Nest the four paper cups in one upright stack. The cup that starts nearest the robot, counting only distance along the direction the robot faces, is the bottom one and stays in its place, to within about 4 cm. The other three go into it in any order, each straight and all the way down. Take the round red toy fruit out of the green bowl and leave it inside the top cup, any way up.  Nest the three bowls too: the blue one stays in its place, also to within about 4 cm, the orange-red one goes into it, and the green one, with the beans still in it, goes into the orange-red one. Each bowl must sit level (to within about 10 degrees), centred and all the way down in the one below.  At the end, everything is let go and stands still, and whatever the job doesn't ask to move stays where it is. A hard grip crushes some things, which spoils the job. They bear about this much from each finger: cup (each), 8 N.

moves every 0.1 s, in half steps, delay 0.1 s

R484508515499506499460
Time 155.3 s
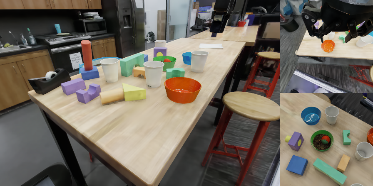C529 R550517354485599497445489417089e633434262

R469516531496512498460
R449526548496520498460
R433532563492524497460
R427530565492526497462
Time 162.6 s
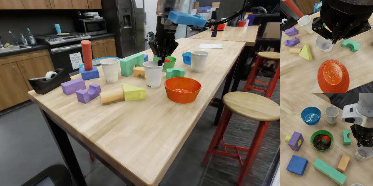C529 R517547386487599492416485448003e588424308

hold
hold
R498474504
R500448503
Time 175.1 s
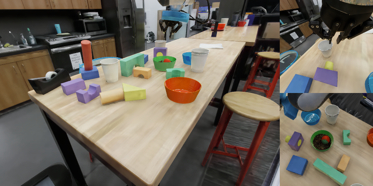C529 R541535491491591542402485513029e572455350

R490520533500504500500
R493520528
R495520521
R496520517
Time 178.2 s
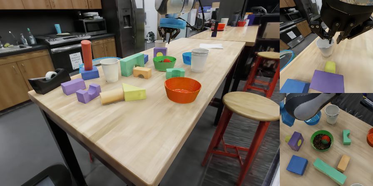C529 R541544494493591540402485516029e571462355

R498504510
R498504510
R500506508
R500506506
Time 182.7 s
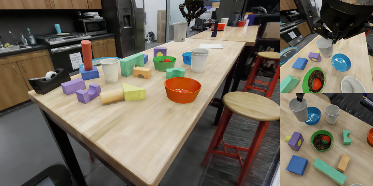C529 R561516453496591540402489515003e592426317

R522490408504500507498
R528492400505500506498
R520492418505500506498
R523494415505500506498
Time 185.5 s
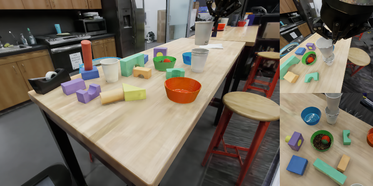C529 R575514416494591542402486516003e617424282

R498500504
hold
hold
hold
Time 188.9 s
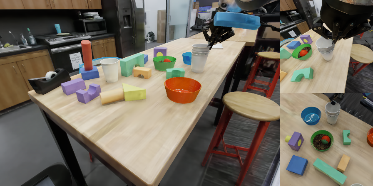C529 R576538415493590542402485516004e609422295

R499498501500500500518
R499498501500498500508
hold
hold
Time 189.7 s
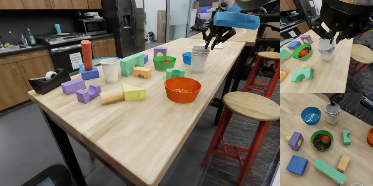C529 R576538416493590543402485515023e609422295

hold
R500474500
R497446500
R466446493494498500506
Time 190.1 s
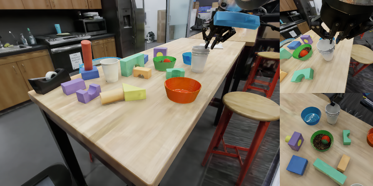C529 R576537416493590543402486515023e609422295

R437456481490496501506
R412472471489496502505
R429486475489498502500
R429496475489500502500
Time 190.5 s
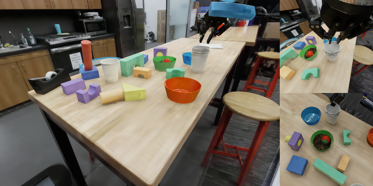C529 R568531416492591541402486512029e610422293

R426500478486500502500
R414504476486500502500
R429504483487502501500
R424506485487502501500
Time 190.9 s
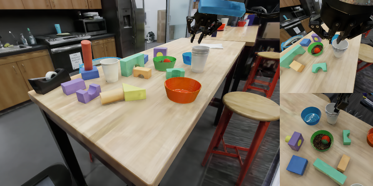C529 R557530412490593536401486509029e609422294

R422508484486502499500
R412508483484500501500
R427508485487502501500
R426508486487502501500
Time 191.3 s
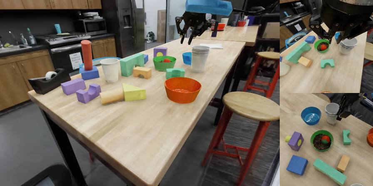C529 R545531410489594531401486507029e605422297

R422510484486502499500
R410508481486500499500
R426508486487502501500
R423508486487502501500
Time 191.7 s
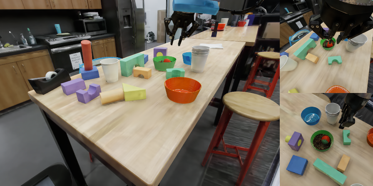C529 R534531408488595527401486505029e600422301

R422510484486502499500
R410510481483500499500
R427510485486502499500
R423510486486500499500
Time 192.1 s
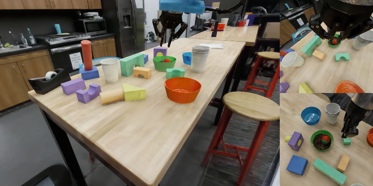C529 R522532406487597522401486503029e595423304

R420512486486500499500
R409512482484500501500
R424510485487500501500
R422512484486500499500
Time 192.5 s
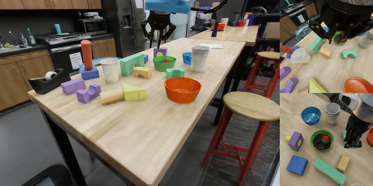C529 R511533404486597518401486502029e589424308

R419514484486500499500
R408514481483498499500
R424512485486500499500
R422514484486498499500
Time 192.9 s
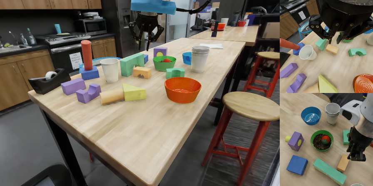C529 R499534401486598513401486500029e582426311

R419516484486498499500
R415516483484498501500
R424514485484498501500
R434514487487500501500
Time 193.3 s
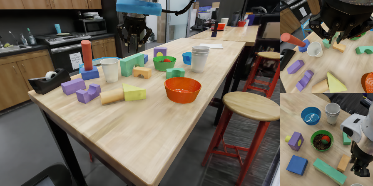C529 R488536399486599508401486498029e576429314

R444512488487500501500
R451510490489500499500
R457506488489500499500
R464506490490500501500
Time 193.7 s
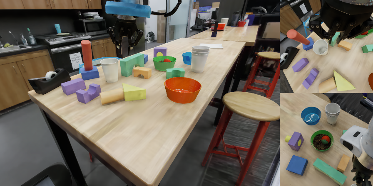C529 R481538398486599505401486497029e570432317

R468504488490500501500
R472504490490500501500
R474504489490500501500
R475504487492500500500
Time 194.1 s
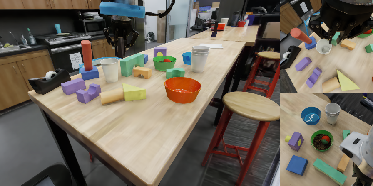C529 R476538398486599503401486497029e568434318

R478504487492500500500
R484504488492502500500
R489502491493502501500
R492502491493502501500
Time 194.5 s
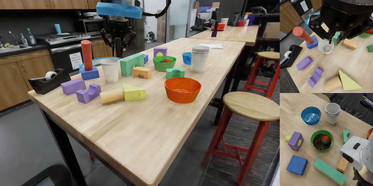C529 R474539397486599502401486496029e566435319

R495500491493502501500
R496500490493502501500
R496500490493502501500
R496500493494502500500
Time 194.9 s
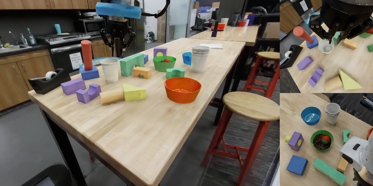C529 R474539397486599501401486497029e566435319

R499500496
hold
hold
hold
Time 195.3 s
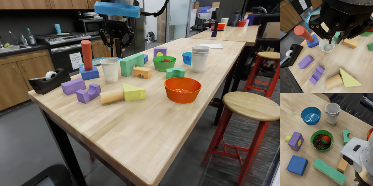C529 R473539396486599499401486497029e566435320

hold
hold
R500514500
R501524501
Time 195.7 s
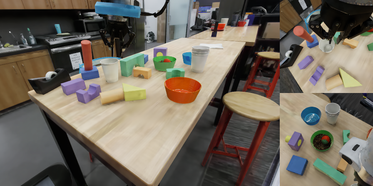C529 R473539396486599499401486498029e566435320

R503532503
R501532504
R500528506
R498524504
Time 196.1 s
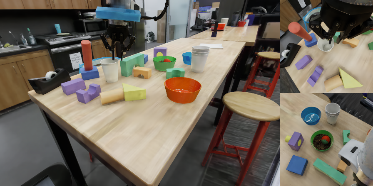C529 R474543396487599498401487498029e564436321

R498522504
R500522503504500504500
R501520504504500504500
R503514503
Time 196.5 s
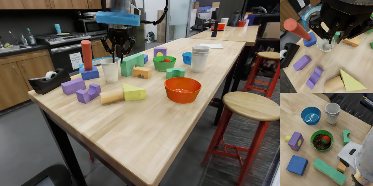C529 R474545397487599498401487499029e563437322

R503510500
R503504500
R501504499
R504504499
R504504499
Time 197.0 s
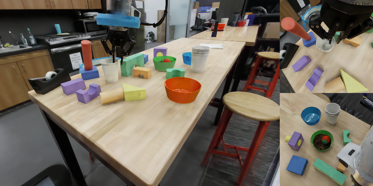C529 R473547397487599498401487499029e563438322

R506502497
R504500496
R504496496
R504492496
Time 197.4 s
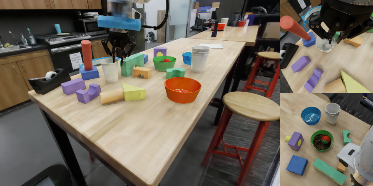C529 R474548397486599500401486498029e563438322

R503492495
R502494496
R500496497
hold
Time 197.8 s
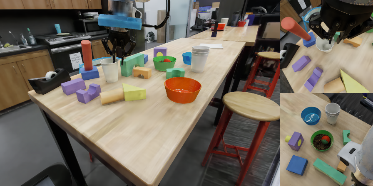C529 R474547397485599500401485498029e564437321

hold
hold
hold
R499502501500500500474
R499502501500500500474
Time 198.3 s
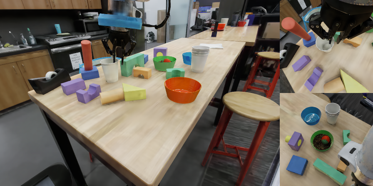C529 R474547397485599500401485498027e564437321

R499502501500500500477
R499502501500500500487
hold
hold
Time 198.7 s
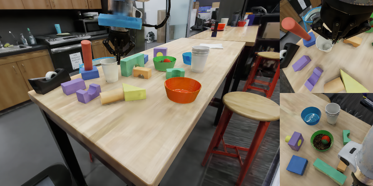C529 R474547397485599500401485498003e564437321

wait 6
R500474500
R501444501
R511398503
R524360503499498499498
R558346510
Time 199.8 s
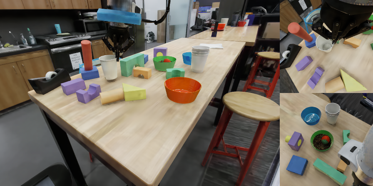C529 R473541397484599500401484498003e566435320

R588350515500496497498
R607386520500494497498
R615422520502494496498
R614450516500494494498
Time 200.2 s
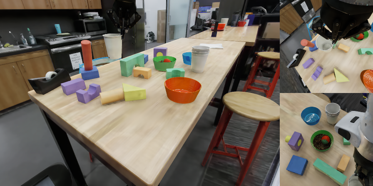C529 R482520400483598499402483496003e574430316

R592474506500496494498
R590478505500496494498
R595478504500496494498
R606474507500494494498
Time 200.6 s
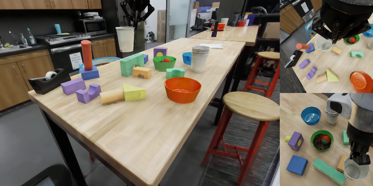C529 R494516403483599498402483494003e581427313

R590476505502496496498
R596476505502496496498
R599480505502496496498
R609482507500494494498
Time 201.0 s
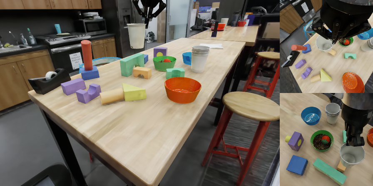C529 R505513406483598498402483492003e586425311

R593484505502496493498
R596486505502496493498
R599488505502494496498
R609490507502494496498
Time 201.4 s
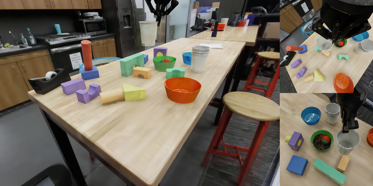C529 R517512408483599498402483490003e590424309

R593490505502496496498
R595492504500496494498
R598494504500496494498
R606496507500494494498
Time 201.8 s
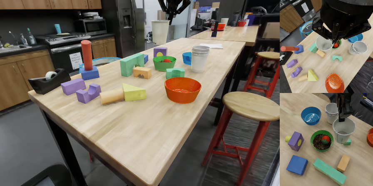C529 R529512411483599498402483488003e594423307

R590496505500496494498
R593496505500496494498
R595498504500496494498
R603498507502494496498
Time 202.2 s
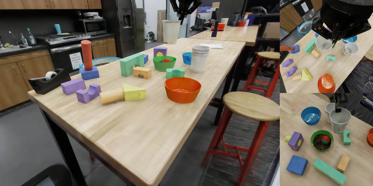C529 R541512413483599497402483487003e597423306

R589498503502496496498
R592498504500496494498
R595498504500494494498
R597500507500494494498
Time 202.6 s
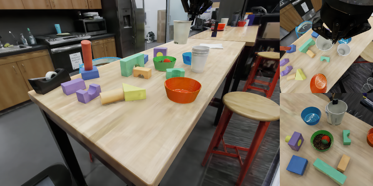C529 R553513415483599497403483485003e600423305

R588498505500496494498
R579498501500496494498
R567496499500496494498
R560496498500496494498
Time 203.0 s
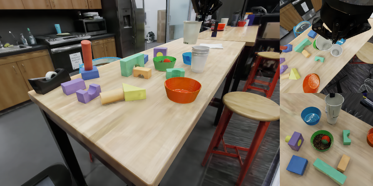C529 R564514418483599497403483483003e601423305

R554496497
R550496496
R544494495
R540494494
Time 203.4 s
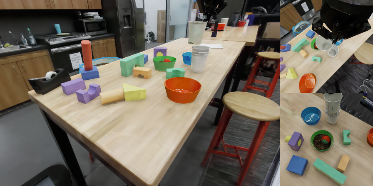C529 R569514419483599497403483482003e602423305

R539494495
R539494495
R537494493
R532494493
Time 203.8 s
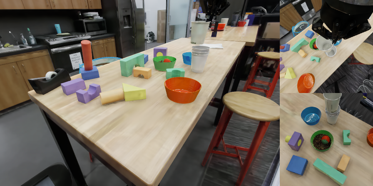C529 R572514419483599497403483481003e603423305

R526494493
R522494491
R522494491
R522494491
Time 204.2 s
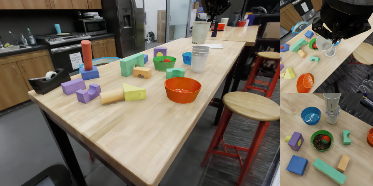C529 R573514419483599497403483481003e603423305

R517494492
R510494493
R504496496
hold
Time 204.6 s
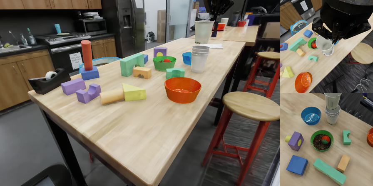C529 R576514419486599497403485481003e603423304

hold
hold
hold
hold
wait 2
